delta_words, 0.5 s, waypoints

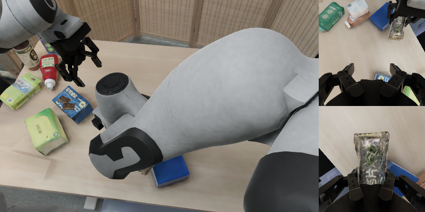R -92 722 303, 2 100 -3, 64 1 77, 54. L -221 602 511, 38 91 -19, -46 0 -89, 85. Camera 812, 0 84 55, 100 0 0

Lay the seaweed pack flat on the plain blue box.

R right 110 up 1 away 4 tipaway 2 cw 32 close 40 L near 1 tipaway 0 open 1
